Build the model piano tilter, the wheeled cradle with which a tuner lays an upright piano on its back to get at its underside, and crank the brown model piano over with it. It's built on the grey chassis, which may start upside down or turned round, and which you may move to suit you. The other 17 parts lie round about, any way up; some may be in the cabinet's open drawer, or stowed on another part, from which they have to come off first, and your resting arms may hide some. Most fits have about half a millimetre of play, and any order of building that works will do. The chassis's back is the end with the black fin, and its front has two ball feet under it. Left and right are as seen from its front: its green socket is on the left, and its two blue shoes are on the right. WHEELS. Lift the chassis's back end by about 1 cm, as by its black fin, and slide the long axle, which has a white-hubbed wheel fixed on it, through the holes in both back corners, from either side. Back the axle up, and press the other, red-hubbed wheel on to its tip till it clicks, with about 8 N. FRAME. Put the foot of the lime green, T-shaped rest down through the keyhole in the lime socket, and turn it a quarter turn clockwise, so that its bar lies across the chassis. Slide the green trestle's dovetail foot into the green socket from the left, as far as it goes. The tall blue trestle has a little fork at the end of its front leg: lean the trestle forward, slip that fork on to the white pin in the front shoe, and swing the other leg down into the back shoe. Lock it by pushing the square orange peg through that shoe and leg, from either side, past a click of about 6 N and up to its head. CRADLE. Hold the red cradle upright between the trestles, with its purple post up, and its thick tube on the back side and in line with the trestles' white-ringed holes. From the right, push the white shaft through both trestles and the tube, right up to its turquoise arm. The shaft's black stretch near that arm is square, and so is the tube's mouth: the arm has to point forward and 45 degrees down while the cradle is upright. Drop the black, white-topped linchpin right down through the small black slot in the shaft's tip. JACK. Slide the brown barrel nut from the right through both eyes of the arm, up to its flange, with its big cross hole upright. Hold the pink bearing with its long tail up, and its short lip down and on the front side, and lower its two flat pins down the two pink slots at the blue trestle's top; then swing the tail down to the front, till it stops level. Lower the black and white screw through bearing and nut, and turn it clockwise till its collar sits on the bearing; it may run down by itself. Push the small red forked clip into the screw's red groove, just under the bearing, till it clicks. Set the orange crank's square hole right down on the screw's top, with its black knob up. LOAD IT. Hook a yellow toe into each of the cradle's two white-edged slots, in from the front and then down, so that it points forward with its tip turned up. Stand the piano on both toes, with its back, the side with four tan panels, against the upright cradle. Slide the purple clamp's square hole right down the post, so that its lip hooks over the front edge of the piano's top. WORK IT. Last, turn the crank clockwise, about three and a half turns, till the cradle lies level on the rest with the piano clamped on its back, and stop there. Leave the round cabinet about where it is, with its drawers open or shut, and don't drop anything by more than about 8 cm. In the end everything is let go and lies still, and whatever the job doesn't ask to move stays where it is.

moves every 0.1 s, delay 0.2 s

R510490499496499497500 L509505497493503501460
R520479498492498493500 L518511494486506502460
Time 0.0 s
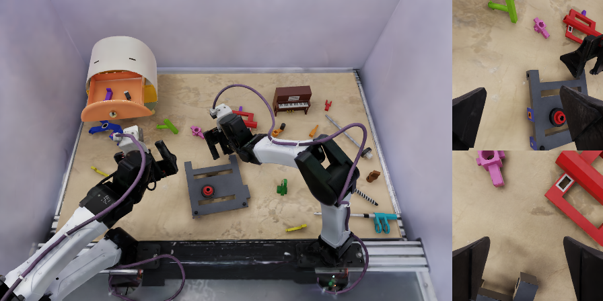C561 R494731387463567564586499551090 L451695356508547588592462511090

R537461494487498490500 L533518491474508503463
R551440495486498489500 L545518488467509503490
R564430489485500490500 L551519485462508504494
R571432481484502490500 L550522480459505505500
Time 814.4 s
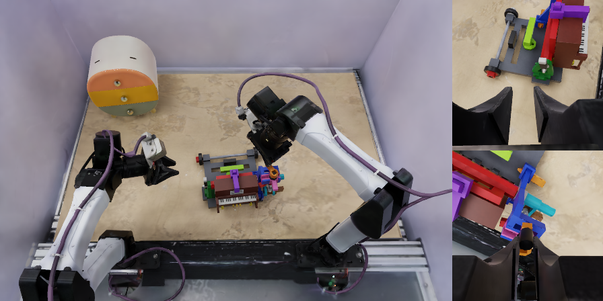C561 R527691346485597518580501561016 L466694347589533531534494406026

R507502501500501497490
R508502505502501496490
R508502506502501496490
R507502505502500496490
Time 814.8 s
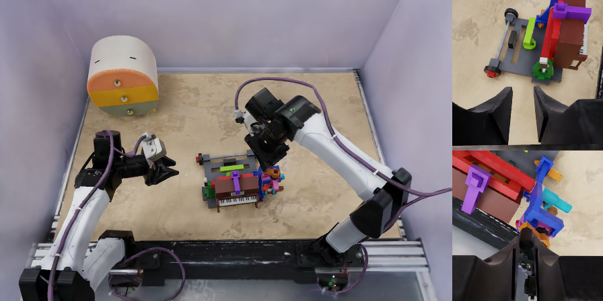C561 R525691342481598512579508561016 L466694347589533531534494406026

R507502505502500497490
R506501504502500497490
R506501504502500497490
R506501504502500497490
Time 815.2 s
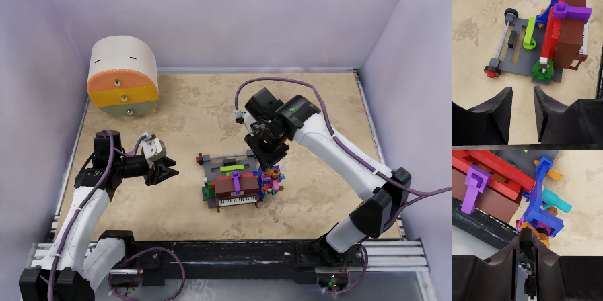C561 R525691342482598512579507561016 L466694347589533531534494406026

R506501504502500497490
R505501503502500497490
R505501503
R505501502
R505500502
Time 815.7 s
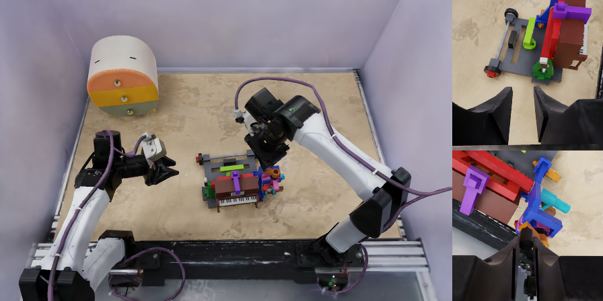C561 R525691342482598512579507561016 L466694347589533531534494406026

R505501501
R504500501
R504501501
R504501500
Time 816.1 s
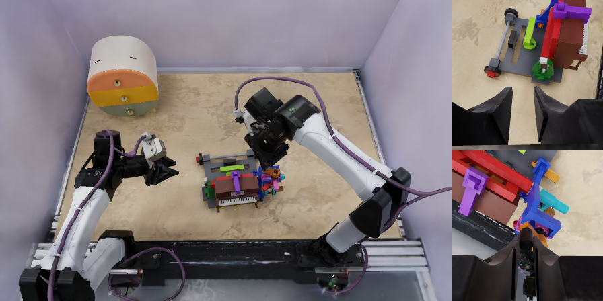C561 R525691343483598513579506561016 L466694347589533531534494406026

R504501500
R504500500
R504501500
R504500500
R504500499
R501501499501500500490
R498502498502501500490
R495502497503501501490
R495504497504501502490
R496505497504501503490
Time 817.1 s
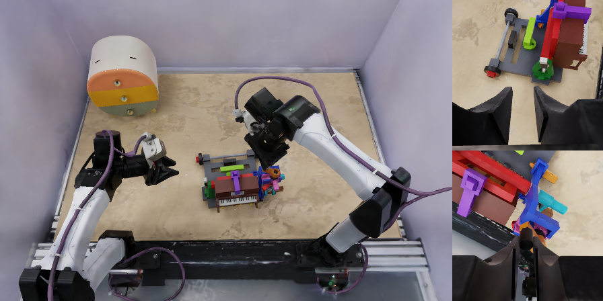C561 R526691343483598514579504561016 L466694347589533531534494406026

R496506498504502505490
R496505498504502505490
R495504498503502505490
R495503498501502504490
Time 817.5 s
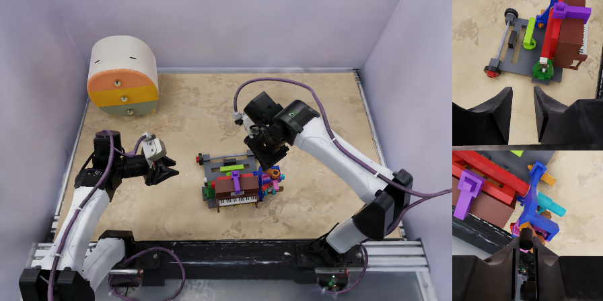C561 R526693343483597518578502562016 L466694347589533531534494406026

R495502498500502503490
R495502498500502503490
R495502498500502503490
R495502498500501503490
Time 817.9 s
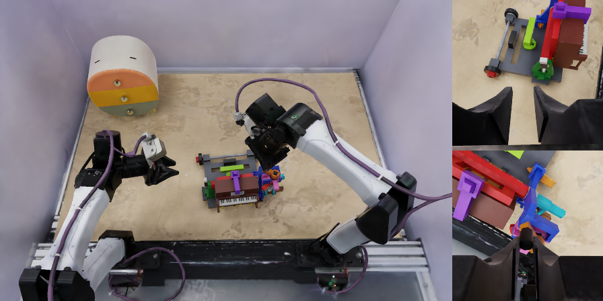C561 R526693343482596519579502562016 L466694347589533531534494406026

R495503498
R495502498
R495502498
R495502498 L507509505500506504473
R495503498 L514517511500512507473
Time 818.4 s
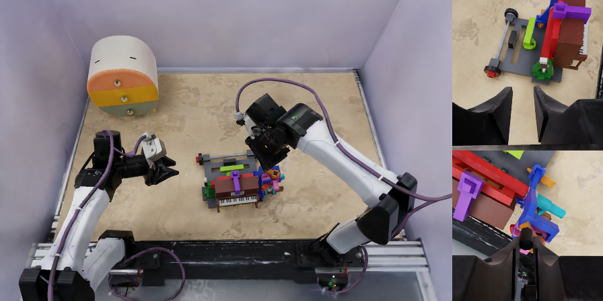C561 R526693343482596520579502561016 L466694347589533531534494406026

R495502498 L525531520500521512483
R495503498 L533539528502528515500
R495503498 L537543531505532516500
R495503498 L537544531507534516500
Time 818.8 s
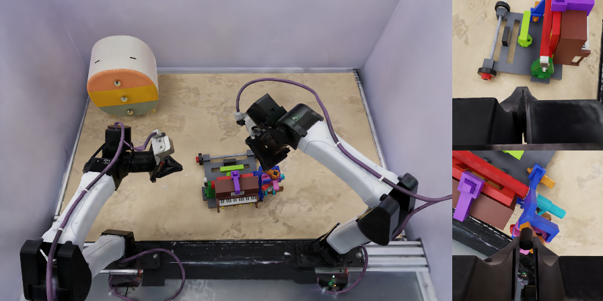C561 R526693343482596520579502561016 L471702350590540518524490403000

R495503498 L535541527509533513500
R495503498 L532543522507530510500
R495502498 L521538508505521507500
R496503498 L513530499504513504500
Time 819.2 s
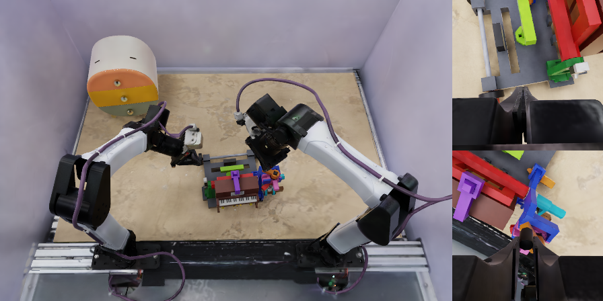C561 R526693343482596520579502561016 L483717361585552490494491401000

R496502498 L507517495503507502500
R496502498 L506510496503504500500
R495502498 L504510495502503500500
R495502498 L503509494
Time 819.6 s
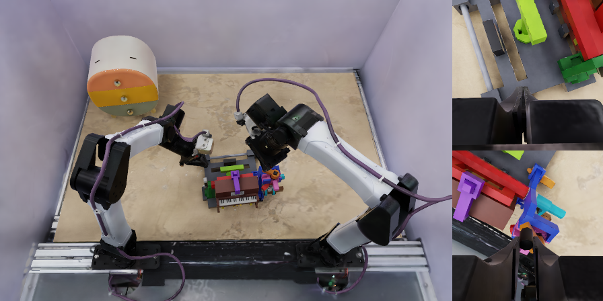C561 R526693343482596520579502561016 L487726363580556481482494402000

R495503498 L503506495
R496502498 L503504495
R496502498 L503504494
R496502498 L502504494
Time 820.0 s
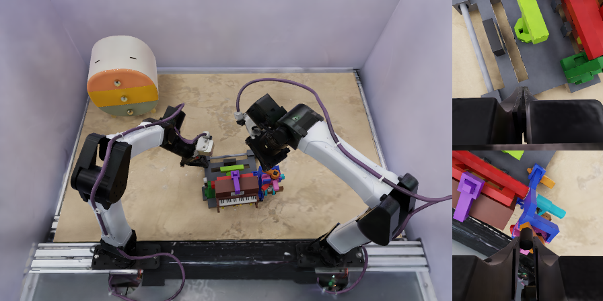C561 R526693343482596521579502561016 L487728363581556482482495402000

R496502498 L502504494
R496502498 L500503496
R496502498 L499502497
R496502498
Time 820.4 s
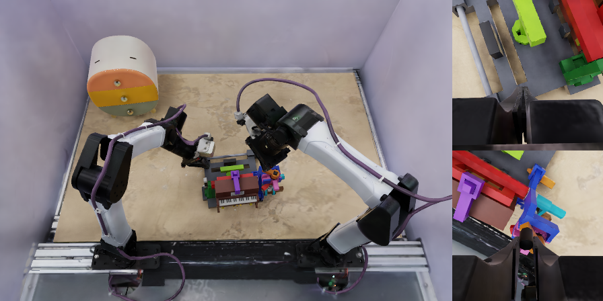C561 R526693343481596521579502561016 L488728362580557481480495402000

R496502498
R496502498
R496502498
R497502499 L499503500
